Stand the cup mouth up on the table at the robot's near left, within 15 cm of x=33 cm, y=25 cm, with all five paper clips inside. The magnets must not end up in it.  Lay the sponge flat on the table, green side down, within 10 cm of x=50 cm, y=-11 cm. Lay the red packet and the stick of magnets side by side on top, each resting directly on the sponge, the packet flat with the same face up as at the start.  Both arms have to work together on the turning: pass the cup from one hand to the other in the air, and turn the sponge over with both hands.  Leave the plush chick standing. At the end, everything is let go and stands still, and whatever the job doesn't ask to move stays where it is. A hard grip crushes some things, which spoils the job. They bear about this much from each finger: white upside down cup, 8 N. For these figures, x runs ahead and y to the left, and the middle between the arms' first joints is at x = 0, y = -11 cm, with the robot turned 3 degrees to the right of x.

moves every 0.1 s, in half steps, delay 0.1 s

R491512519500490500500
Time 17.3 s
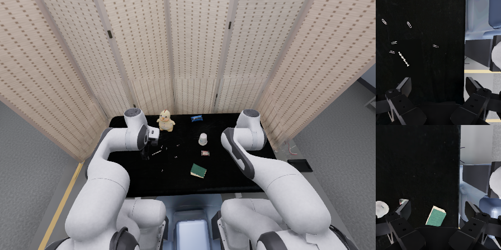C551 R573706357501600495499495400085e570619241 L446703358502600498499498400085e446619240

R479522537500482500500
R467536560500470500500
R458548575498464502500
R456552579498462502500
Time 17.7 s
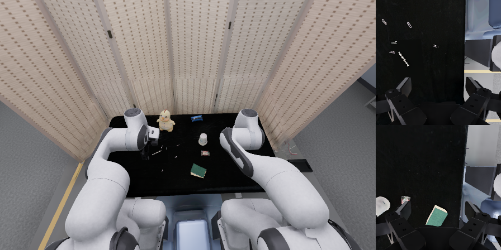C551 R571708361502600497507497400085e571617245 L446703358502600498499498400085e446619240

R456554583496460502500
R455556587496460500500
R458552585496460500500
R455554587496460500500
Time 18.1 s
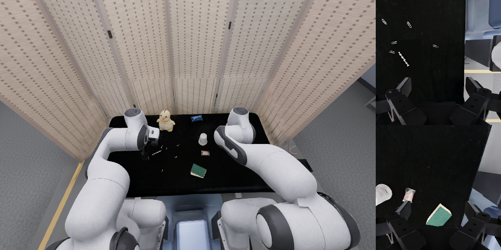C551 R565714371501600498526498403085e572613258 L446703358502600498499498400085e446619240

R455554589496458500500
R457554587498460500500
R457556589498460500500
R455556589498460500500
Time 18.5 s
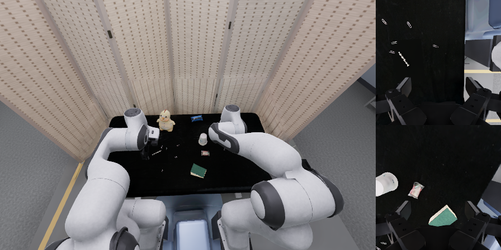C551 R559721382501600498544498410085e571611273 L446703358502600498499498400085e446619240

R458556585498460500500
R455556587498460500485
R455558589498458500485
R455556587498460500488
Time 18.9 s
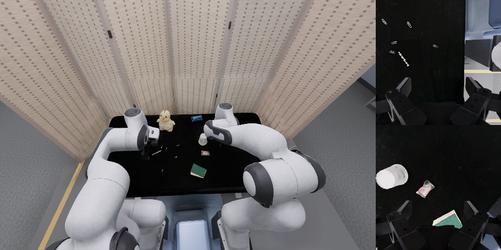C551 R553727393501600498560498420078e570612287 L446703358502600498499498400085e446619240

R455558589498458500500
R455560591500458500500
R455558589500460500500
R455560589500460500500
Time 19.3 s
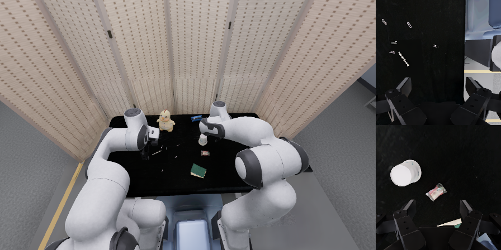C551 R547734404501600499574499433070e567615301 L446703358502600498499498400085e446619240

R457562587500460500500
R460560581500462500500
R471550564500470498500
R476546554500474498500
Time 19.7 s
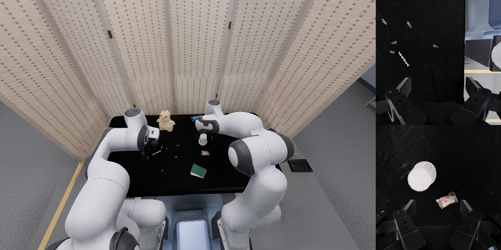C551 R541740414500600499585499447070e565619312 L446703358502600498499498400085e446619240

R480542547500476498500
R483540541500478498500
R485536537502480498500
R487534533502482498500
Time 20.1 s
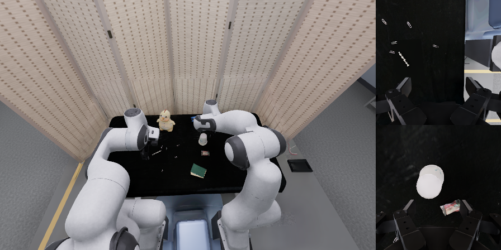C551 R539745419500600498590499456070e563623319 L446703358502600498499498400085e446619240

R488530529502484500500
R488528527500486500500
R490526525500488500500
R490526525500488498500
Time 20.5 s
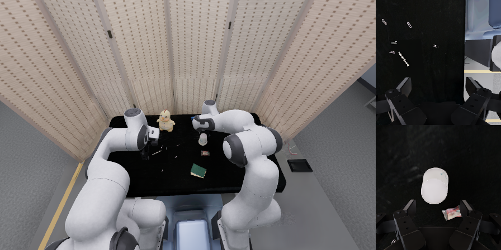C551 R537748422500600499592500462070e563625322 L446703358502600498499498400085e446619240

R492524521502490498500
R495522518502492498500
R495518514502494500500
R497514512500494500500
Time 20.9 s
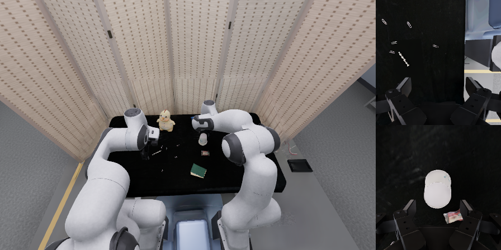C551 R536749423500600499593500464070e562627324 L446703358502600498499498400085e446619240

R497512510
R497512510
R497512508
R499512508
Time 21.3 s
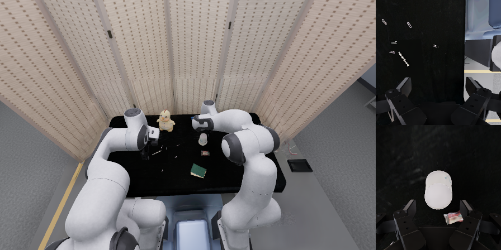C551 R536750424500600499594500465070e562627325 L446703358502600498499498400085e446619240

R502508506
R502504504
hold
hold
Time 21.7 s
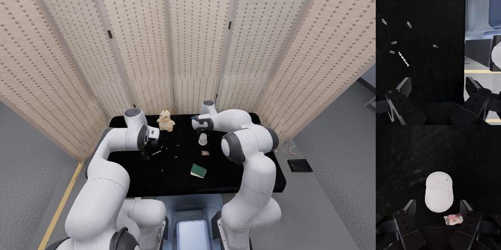C551 R536751425500600499594499467070e562628326 L446703358502600498499498400085e446619240

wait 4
R502504500
R502510500
R502514502
R502520502
R504522502
R504522504
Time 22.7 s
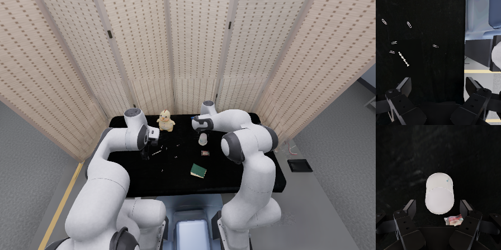C551 R536753425500600499594500467070e562629327 L446703358502600498499498400085e446619240

R504522504
R504522504
R502520504
R502520504
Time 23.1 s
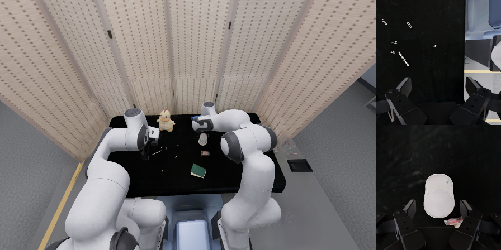C551 R536755425500600499594500467070e562630328 L446703358502600498499498400085e446619240

R502520504
R502518504
R502520504500500498489
R502522504500500498489
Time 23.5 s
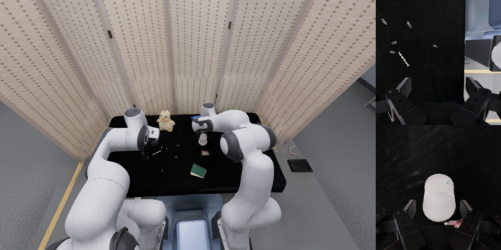C551 R536758425500600499594500467069e562631329 L446703358502600498499498400085e446619240

R502520504500500498492
R502522504
R502522504
R500520504
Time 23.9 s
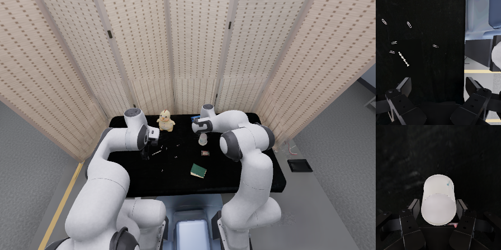C551 R537760425500600499595499468059e562632331 L446703358502600498499498400085e446619240

R502520504
R502520504
R502520506
R502522506
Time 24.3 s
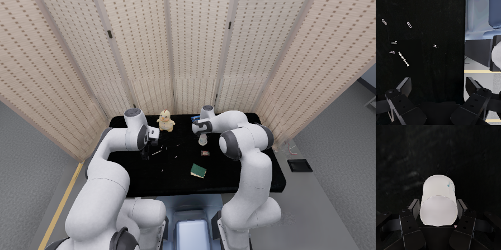C551 R537763425500600499595499468059e562633332 L446703358502600498499498400085e446619240

R502522506
R502522504
R502522504
R502522504
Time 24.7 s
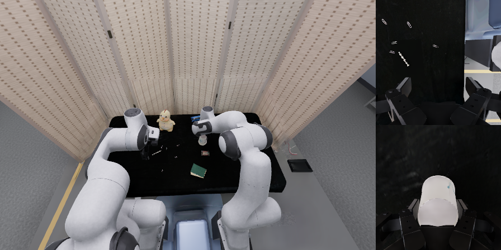C551 R536765425500600499595499468059e562634333 L446703358502600498499498400085e446619240

R502528504
R500500500500500500500
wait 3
R496474498500500504500
R494446496502498506500
R477424482502496522500
R462408467503494536500
R473428462502494530500
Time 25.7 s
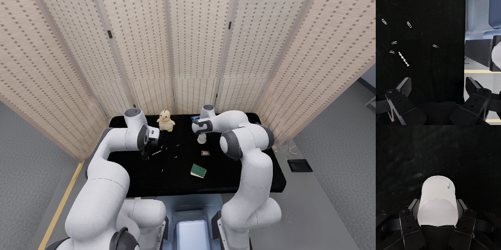C551 R534760427495600501595505470059e563632331 L446703358502600498499498400085e446619240

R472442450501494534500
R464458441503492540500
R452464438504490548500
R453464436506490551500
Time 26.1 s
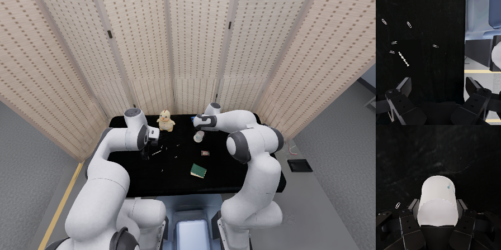C551 R528751423475597502593525474059e568627326 L446703358502600498499498400085e446619240

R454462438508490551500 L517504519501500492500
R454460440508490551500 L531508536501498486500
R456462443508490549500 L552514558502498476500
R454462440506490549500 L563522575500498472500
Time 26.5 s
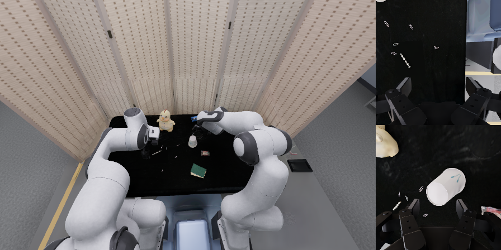C551 R520746417450586503584550480059e573625322 L448703360505600500500500400085e446619242

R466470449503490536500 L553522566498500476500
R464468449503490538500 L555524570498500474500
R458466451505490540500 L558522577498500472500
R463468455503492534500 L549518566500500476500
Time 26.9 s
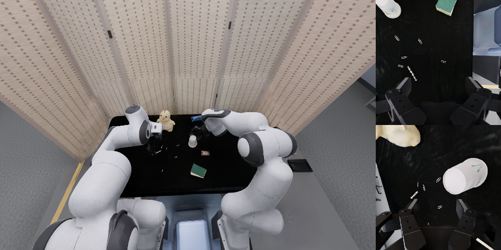C551 R514742412433574503573567486059e576623320 L456706368516599501502500400085e444615251

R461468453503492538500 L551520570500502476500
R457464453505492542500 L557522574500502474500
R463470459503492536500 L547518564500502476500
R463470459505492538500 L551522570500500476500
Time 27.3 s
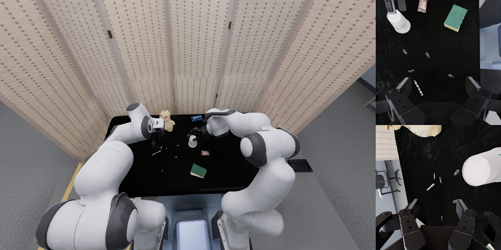C551 R509738407420560501560580491059e578623320 L463707377528596501503500400085e443613261

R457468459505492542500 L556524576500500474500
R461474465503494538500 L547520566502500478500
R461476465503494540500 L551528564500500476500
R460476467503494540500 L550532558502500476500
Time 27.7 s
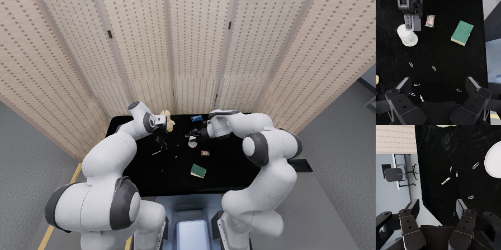C551 R504734402411546499546589496059e580624320 L470709385539592502504500400085e443611270

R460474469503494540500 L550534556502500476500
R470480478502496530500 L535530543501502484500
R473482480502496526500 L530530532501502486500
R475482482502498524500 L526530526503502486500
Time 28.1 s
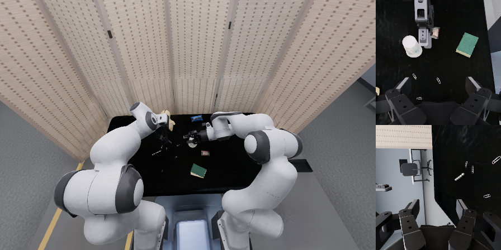C551 R500732399406533496533594499059e583626322 L477713390548588502505499400085e444611279

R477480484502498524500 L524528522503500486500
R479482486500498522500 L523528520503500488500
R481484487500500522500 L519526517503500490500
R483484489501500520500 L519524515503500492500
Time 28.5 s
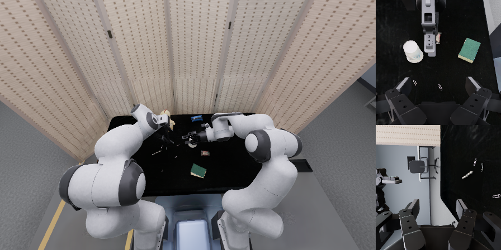C551 R498731397403525494526597501059e585627324 L480716392553585502505499400085e445611283

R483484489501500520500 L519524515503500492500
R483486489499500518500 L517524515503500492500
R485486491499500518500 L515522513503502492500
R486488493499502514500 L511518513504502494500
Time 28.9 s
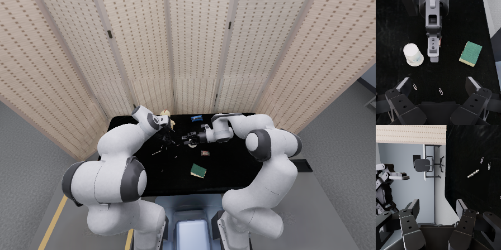C551 R496730396402520493520598501059e586628325 L482718393556583502506499400085e445611285

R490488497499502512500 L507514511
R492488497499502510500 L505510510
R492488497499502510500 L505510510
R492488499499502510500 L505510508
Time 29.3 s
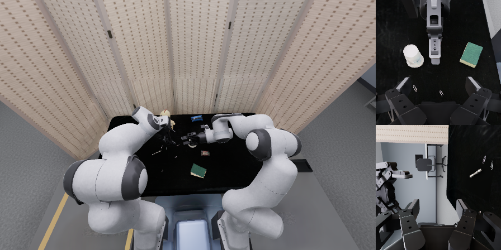C551 R496729395402518493518598501059e586629326 L482719393557582502505499400085e445611286

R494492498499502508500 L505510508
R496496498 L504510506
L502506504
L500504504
